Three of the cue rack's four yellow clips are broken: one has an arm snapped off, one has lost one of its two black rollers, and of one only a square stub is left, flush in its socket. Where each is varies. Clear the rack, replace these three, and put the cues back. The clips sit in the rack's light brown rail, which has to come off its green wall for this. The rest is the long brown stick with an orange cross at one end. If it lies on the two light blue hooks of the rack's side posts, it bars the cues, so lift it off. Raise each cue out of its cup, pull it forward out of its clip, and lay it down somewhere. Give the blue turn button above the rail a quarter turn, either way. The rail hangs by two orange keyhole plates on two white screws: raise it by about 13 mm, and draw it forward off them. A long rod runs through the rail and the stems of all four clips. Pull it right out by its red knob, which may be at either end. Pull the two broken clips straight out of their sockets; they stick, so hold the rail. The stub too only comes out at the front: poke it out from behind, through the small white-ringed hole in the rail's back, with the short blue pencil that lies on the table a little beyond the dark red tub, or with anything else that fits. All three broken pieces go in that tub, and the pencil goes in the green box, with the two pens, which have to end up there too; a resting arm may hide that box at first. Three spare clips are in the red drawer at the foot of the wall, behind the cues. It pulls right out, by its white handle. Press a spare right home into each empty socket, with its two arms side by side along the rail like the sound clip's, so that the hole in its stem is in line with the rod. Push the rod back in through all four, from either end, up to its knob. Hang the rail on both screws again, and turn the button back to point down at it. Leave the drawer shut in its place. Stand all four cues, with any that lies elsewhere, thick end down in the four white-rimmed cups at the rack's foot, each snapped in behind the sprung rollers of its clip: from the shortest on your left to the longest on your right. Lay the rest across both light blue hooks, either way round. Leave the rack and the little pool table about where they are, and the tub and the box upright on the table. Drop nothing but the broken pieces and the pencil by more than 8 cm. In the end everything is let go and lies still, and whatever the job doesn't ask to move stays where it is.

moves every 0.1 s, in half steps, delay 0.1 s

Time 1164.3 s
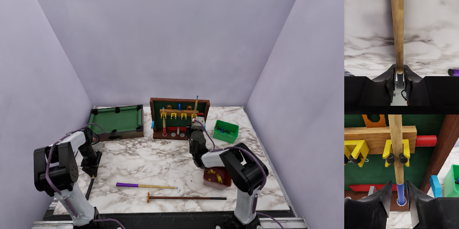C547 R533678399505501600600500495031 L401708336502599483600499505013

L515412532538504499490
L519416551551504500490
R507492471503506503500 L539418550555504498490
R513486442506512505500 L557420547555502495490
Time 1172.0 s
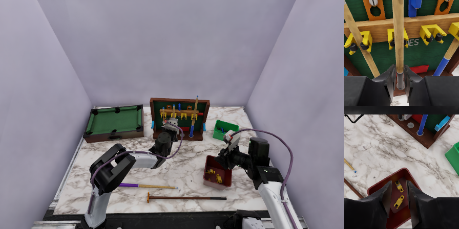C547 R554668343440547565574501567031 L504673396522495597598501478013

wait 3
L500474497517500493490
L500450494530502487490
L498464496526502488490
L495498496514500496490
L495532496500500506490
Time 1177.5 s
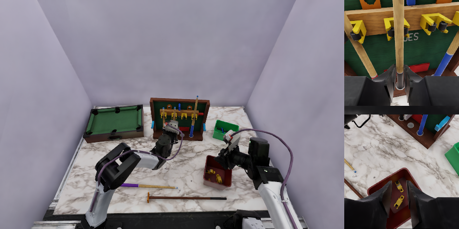C547 R554668343440547565574501567031 L505678397523495597597502477013

L496492520486498498490
L495492514489498498490
L496494507493500499490
L495492503493500499490
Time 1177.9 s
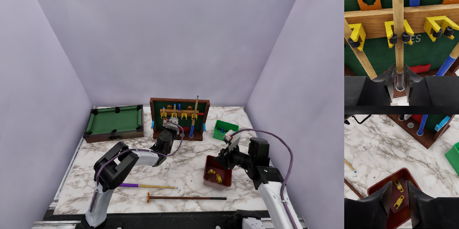C547 R554668343440547565574501567031 L505678400523499597597501477013

L495492503494500498490
L496492502494500498490
L496492502494498498490
L496494502
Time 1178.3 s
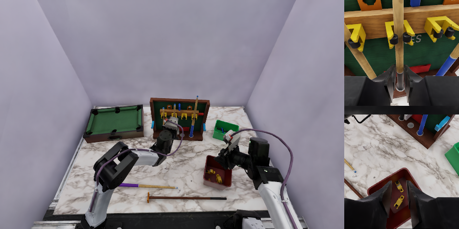C547 R554668343440547565574501567031 L505678400523500597597500477013

L497494500
L497494500
L497494500
L499494502
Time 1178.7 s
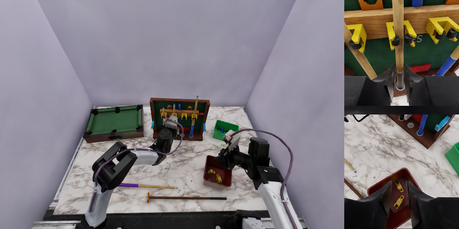C547 R554668343440547565574501567031 L505678400523502597597499477013

L499494502
L499494502
L500494500
L500494500
L500494500
L500494500
L500494500
L500494500
L500494500
L500494500
L500494500
L500494500
L500494500
L500494500
L500494500503500500519
L500494500503500500519
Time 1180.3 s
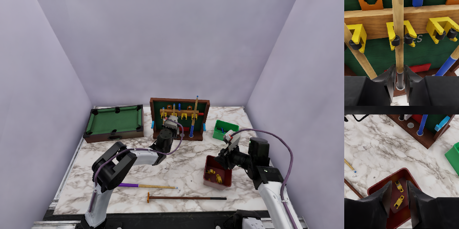C547 R554668343440547565574501567031 L505678400523503597597499477013

L500494500503500500518
L500494500
L500496500
L502496501
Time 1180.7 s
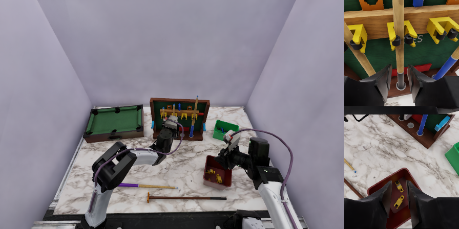C547 R554668343440547565574501567031 L505678400522502597597500478031

hold
L491488474504498495500
L477480448507494492500
L475480446507492492500
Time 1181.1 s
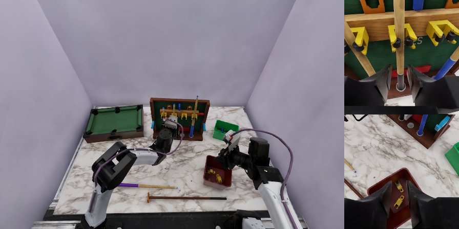C547 R554668343440547565574501567031 L504677399522501598598499478031

L489496445499502502500
L504518450489512512500
L498542442479518524500
L494554434472520532500
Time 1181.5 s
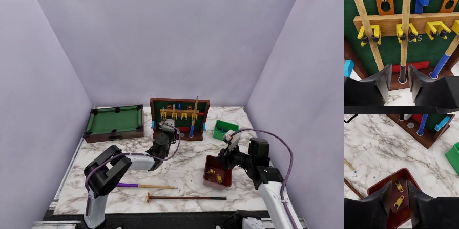C547 R554668343440547565574501567031 L501674392521499598598499479031

L494554431468524536500
L494556431466528539500
L488560431466528542500
L483566429465528543500
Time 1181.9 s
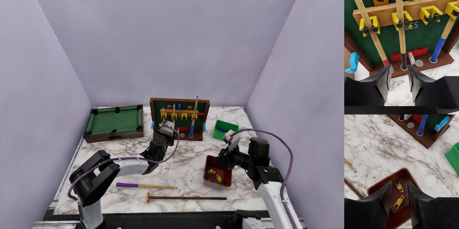C547 R554668343440547565574501567031 L499674384529510595595507471031

L475572425463528545500
L471572424462528544500
L465570421462530544500
L461570420460530545500
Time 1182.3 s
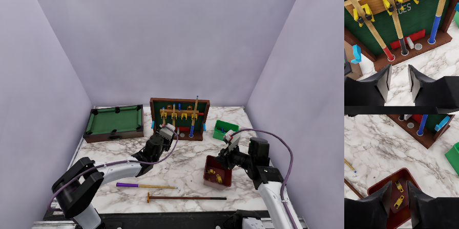C547 R554668343440547565574501567031 L496675376536525590589518459031

L455572418462530546500
L451574420462528546500
L444578419461526548500
L442580417459526547500
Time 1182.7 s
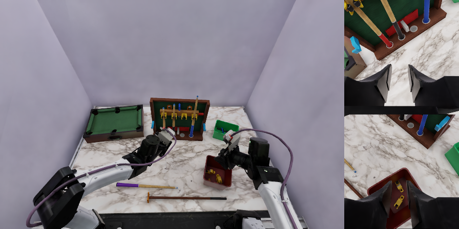C547 R554668343440547565574501567031 L491676367542540582580526446031

L439582415458528548500
L438582411456528550500
L433584407455530551500
L431582402454532553500
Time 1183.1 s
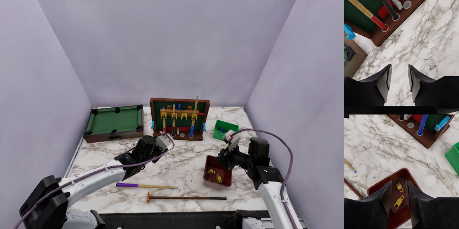C547 R554668343440547565574501567031 L485680358542556571568532434031

L430576404454532553500
L430568404454532553500
L431560405455532551500
L435550408455530548500
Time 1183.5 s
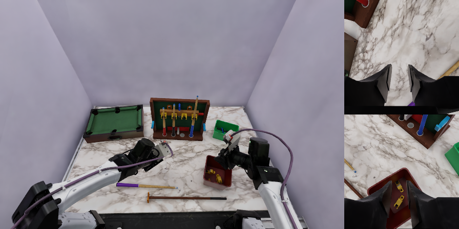C547 R554668343440547565574501567031 L476687347537575556551534421031

L439540412456530547500
L442536414456530547500
L445534417458532548500
L444536419455532548500
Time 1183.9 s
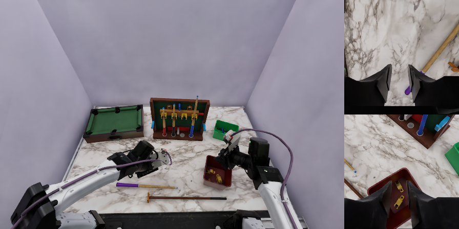C547 R554668343440547565574501567031 L469690338527587541534531411031

L450540421454532550500
L451542422451532553500
L454540428451532553500
L455536434452532554500
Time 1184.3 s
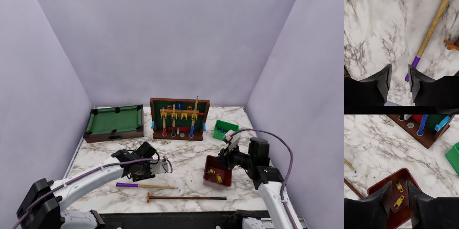C547 R554668343440547565574501567031 L464693332515596525516523404031

L451530438452532554500
L445528441454532555500
L456526453465522543500
L468522467474512530500
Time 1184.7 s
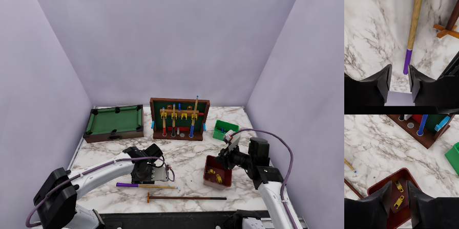C547 R554668343440547565574501567031 L462696327499599510499510401031

L480518474483504520500
L487518481487502512500
L490518484487500512500
L487524478485500514500
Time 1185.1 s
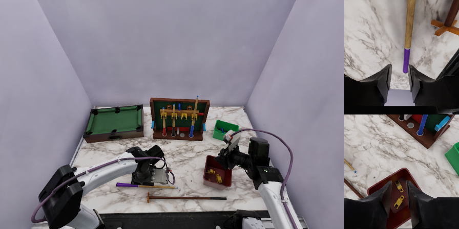C547 R554668343440547565574501567031 L461698327496600508496507400031

L483528474484498515500
L481528473484498515500
L480526472484498515500
L478524470483500517500
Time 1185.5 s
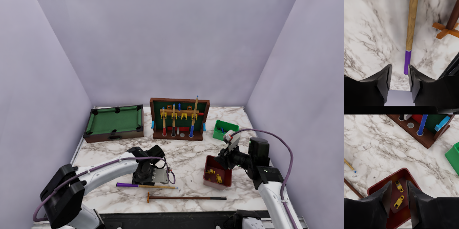C547 R554668343440547565574501567031 L462698327496600508496508400031

L477524469483500517500
L475524468483500517500
L475524468483498517500
L475520470484498515500
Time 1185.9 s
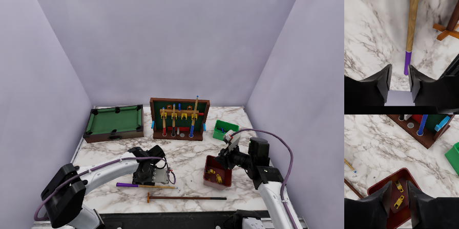C547 R554668343440547565574501567031 L462699327495600507495507400031

L479514476487498512500
L483504483492498509500
L489498488496498505500
L495498493
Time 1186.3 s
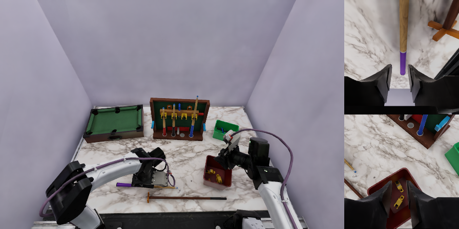C547 R554668343440547565574501567031 L460702325490599502495502400031

L497498497
hold
hold
hold
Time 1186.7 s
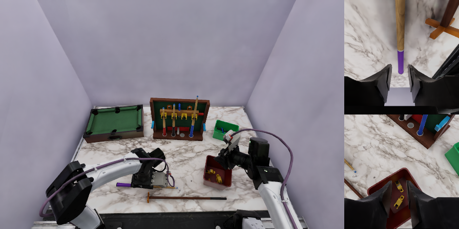C547 R554668343440547565574501567031 L459702324489599501496500400031

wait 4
L509514508504500495500
L515526510507502492500
L518528513507502492500
L516532512507502492500
L516530512505502494500
L512532508
